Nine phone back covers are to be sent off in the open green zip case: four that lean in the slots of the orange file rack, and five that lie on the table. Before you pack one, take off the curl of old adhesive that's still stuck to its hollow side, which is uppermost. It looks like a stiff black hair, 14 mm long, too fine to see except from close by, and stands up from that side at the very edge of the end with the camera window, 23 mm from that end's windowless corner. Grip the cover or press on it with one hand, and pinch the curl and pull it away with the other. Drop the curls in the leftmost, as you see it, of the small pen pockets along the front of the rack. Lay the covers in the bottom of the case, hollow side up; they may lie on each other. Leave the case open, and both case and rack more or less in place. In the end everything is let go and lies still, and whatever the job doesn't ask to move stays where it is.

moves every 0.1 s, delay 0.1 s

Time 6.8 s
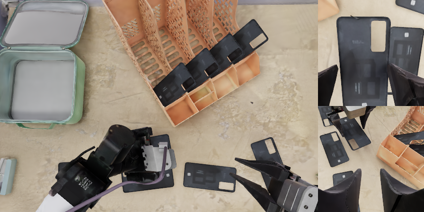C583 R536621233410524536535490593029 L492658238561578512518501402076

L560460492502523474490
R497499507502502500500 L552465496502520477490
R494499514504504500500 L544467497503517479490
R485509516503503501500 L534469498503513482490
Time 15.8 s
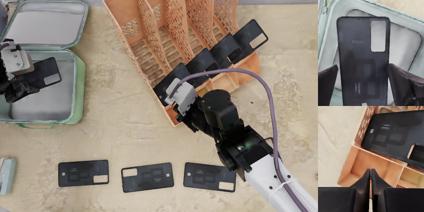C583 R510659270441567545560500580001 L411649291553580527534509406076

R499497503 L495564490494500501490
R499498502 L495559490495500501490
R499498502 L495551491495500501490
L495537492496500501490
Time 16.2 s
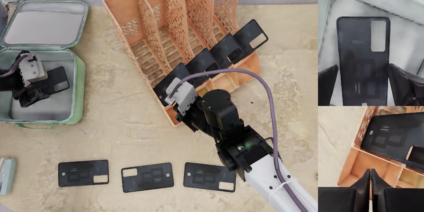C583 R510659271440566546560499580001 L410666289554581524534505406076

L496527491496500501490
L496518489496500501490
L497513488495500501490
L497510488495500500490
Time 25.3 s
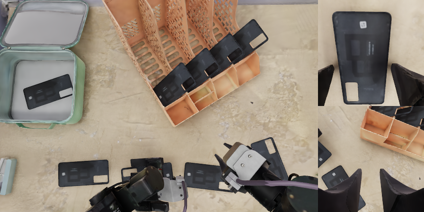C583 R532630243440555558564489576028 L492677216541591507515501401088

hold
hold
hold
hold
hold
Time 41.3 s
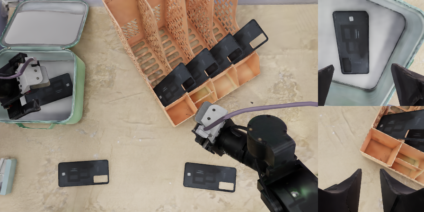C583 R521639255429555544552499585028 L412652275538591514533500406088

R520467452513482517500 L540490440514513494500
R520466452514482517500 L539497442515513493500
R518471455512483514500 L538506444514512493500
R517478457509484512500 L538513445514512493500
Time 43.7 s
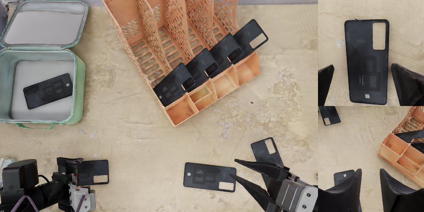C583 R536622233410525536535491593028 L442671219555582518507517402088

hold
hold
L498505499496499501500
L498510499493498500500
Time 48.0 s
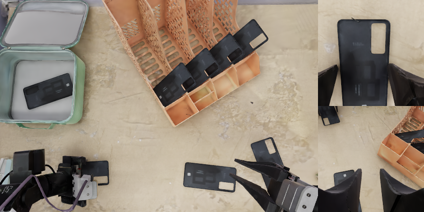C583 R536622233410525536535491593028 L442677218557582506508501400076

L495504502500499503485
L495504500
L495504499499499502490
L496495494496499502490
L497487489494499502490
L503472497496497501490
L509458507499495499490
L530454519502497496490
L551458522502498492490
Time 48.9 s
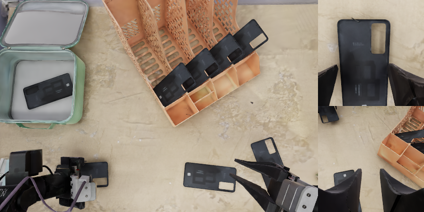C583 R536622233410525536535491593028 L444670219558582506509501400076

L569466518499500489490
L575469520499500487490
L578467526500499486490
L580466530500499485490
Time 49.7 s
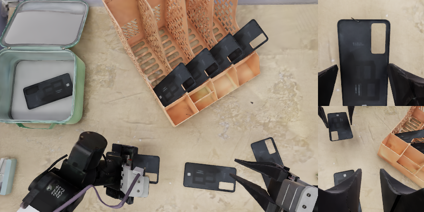C583 R536622233410525536535491593028 L486657227572570495494498400076

R496500508502502500500 L571465525502500485490
R492501515504503501500 L563467524502500486490
R483510517504503501500 L550471520502500489490
R476521516501501501500 L542473517503500490490
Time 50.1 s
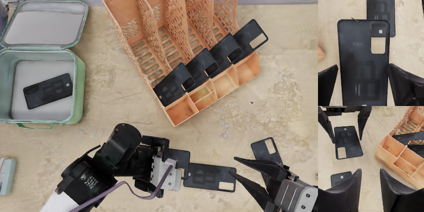C583 R535621234410523538535487593028 L505652231578562491490498401076

R476528515 L530476514503499492490
R480527516 L523479511503499493490
R485524515500504501500 L516481510503499494490
R486521513501503502500 L513482511503498495490
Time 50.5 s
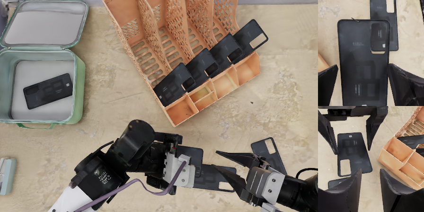C583 R527631237410525535533490594028 L512649233580559490489498401076

R489516509501502502500 L511483510503498495490
R491515507500501501500 L511483510503498496490
R495509504 L510483510503499496490
R497505502 L510484509503499496490
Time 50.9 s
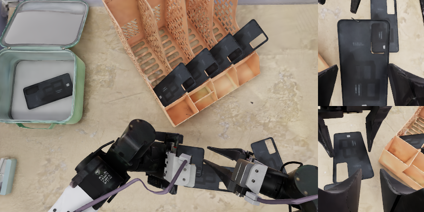C583 R524636239410525535534490594028 L513649233581558490489498401076

R499504501 L508486508503499496490
R500505500 L505493504502499498490
R500505499 L502496501
R500506499 L501498501
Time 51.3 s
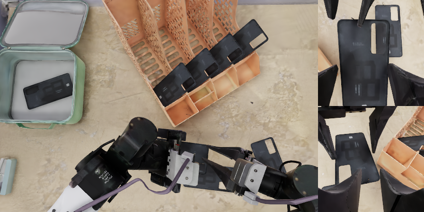C583 R524635240410524536534489593028 L515646235582556492490501400076

R500505499 L500498501
R500503500 L500498502
L500499502
hold
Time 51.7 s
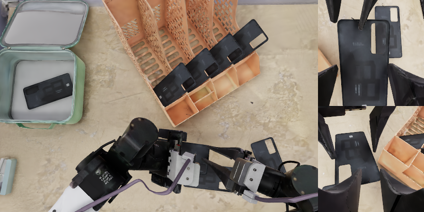C583 R524637239410524536535490593028 L515645235582556492490501401076

hold
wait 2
R501504499500501501500
R502506498500501502500
R502506499
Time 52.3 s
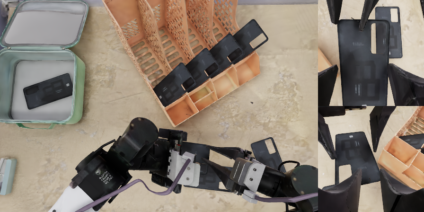C583 R524638239410524536535491593028 L515645235583556492490501401076

hold
R500496502
R500497501
R500498500
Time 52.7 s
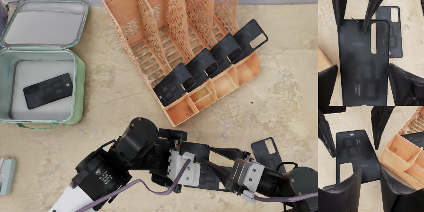C583 R524639239410523537535491593028 L515645235582556493490501400076

hold
hold
hold
R500499500500500501472
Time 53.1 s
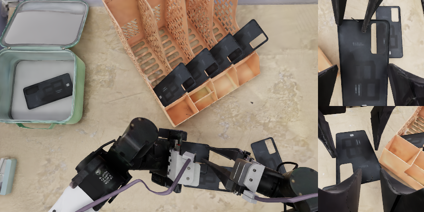C583 R524638239410523537536491593028 L515645235582556493490501400076

R500499500500500501472
R500500500500500501483
hold
hold
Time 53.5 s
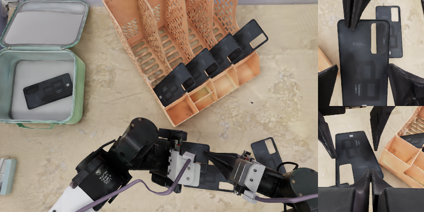C583 R524638239410522537536490593002 L515645235582556493490501400076

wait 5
R500499499498500500500
R499498499
R497493499
R495487499
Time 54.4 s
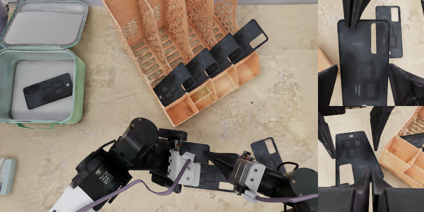C583 R524638239410522537536491593002 L515645235582556493490501400076

R494483497498499499500
R494479496498498499500
R501476494 L498500499
R510476493500500499500 L495501499
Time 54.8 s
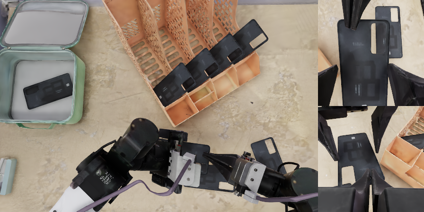C583 R523636238409523536535493593002 L515645235582556493490501401076

R512481505499506496500 L478503503498500503490
R511486519498511492500 L461505508498499505490
R498498535494513487500 L438505518497496508490
R488510546490515482500 L425503523497495509490
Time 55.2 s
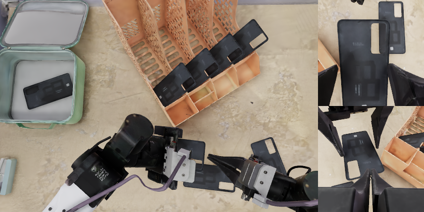C583 R525631239411525539539495592002 L510646239581558495493502400076

R480520552486516478500 L419501524496495509490
R479523553485517476500 L420499523496495508490
R481517554487518477500 L421497522496496508490
R482510554490518479500 L423500519495496508490
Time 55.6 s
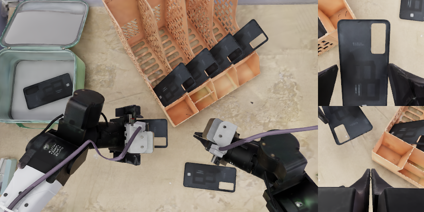C583 R517639253422548540547502588002 L486646252576565506505503400076

R482509550493515483500 L424503519493496508490
R484511543496513487500 L424508518491496508490
R491517530499509491500 L424510517490495508490
R495520520501506494500 L424509517490495508490
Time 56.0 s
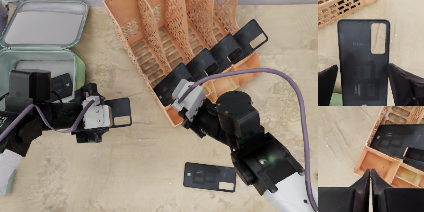C583 R510645267435562543557503582002 L461644265570570514515505401076

R499523513503504496500 L424508516490494508490
R498524511504503498500 L424508516490494508490
R499523507503502498500 L424508514489493508490
R500520505502502498500 L424508513488493507490
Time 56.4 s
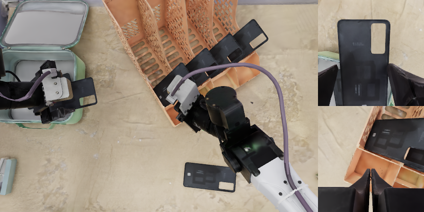C583 R510655269438566543559503581002 L437643277563575521525507403076

R499509506503501498500 L430511516491493507490
R499500507504501499500 L436515519494494506490
R499497507504501499500 L455532512495496504490
R499497506504501499500 L471546507496498502490
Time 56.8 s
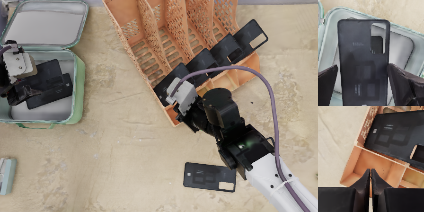C583 R510659269439567542559503581002 L414644289554579528533511406076

R499498505504501498500 L488560496494500500490
R499498504503501498500 L496568491493500499490
R500499504503501498500 L498565489492500499490
R500499502 L498558490493500499490
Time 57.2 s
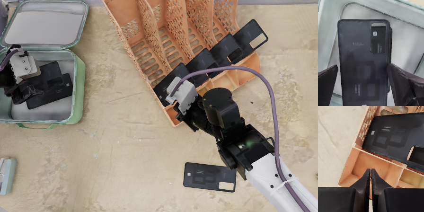C583 R510659270439566544560502580001 L410658290553580527534509406076

R499499502 L498543491494500499490
L499534489494500498490
L500525488494500498490
L500519487494500498490
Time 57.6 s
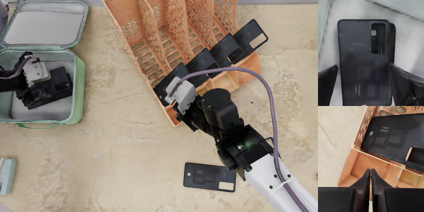C583 R510658271440566545561500580001 L410668290553581526534508406076

L501517485493500498490
L501516485493500498490
L501515484492500498490
L501515484492500498490
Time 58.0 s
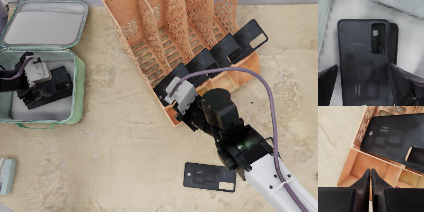C583 R510659271440566546561500580001 L410669291553581527534509406076

L501513485492500498490
L501510486493500498490
L500505490495500499490
L500501494
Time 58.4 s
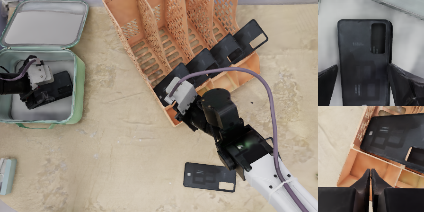C583 R510659271440566545560499580001 L410672288554581523534504406076

L500499498
hold
hold
hold
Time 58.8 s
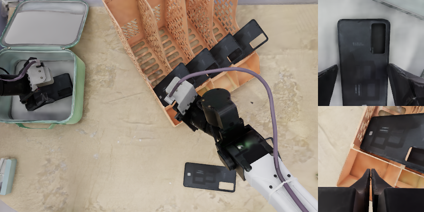C583 R510659271440566545560499580001 L410673287554582521534501406076

L500499502
L500499502
L500499502
L500499501
L500499501
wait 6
R500499500500500501528 L500499501501500500514
R500499500500500501528 L500499501501500500514
R500499500500500500523 L500499501501500500512
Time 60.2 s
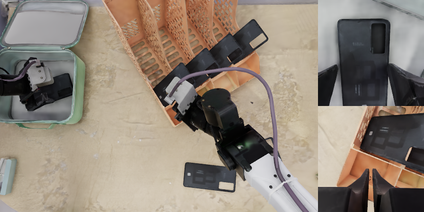C583 R510659271440566545560500580016 L410673287554582521534501406082

L500498501
L500498501
L500498501
hold
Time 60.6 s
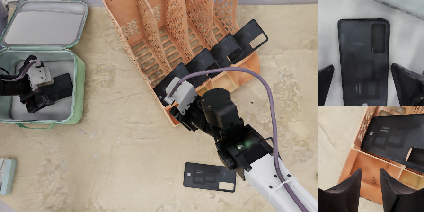C583 R510659271440566545560500580028 L410673287554581521534502406088

R501499498499501500500 L501497499
R502500496498501499500 L502496497499500499500
R503487492497501499500 L503481492497500498500
R505474488496501498500 L505465488495500498500
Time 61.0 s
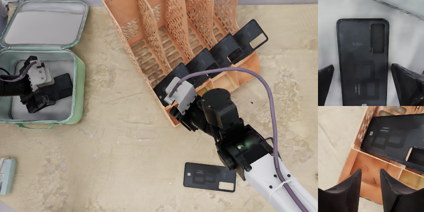C583 R510659271440566545560500580028 L410673286554582521534501406088

R507459488498499499500 L504440492497500498500
R509445490502498501500 L502419499501499500500
R526452489502498502500 L509420502505500501500
R544467485 L519432498507500501500
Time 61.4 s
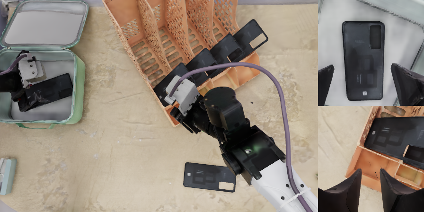C583 R511649269440567544559500581028 L410661287554582520534501406088

R560483484498498499500 L543458480503502500500
R568494481497498497500 L563477468500504498500
R565502476495497497500 L578491460498505498500
R561503473495496497500 L579493465500505498500
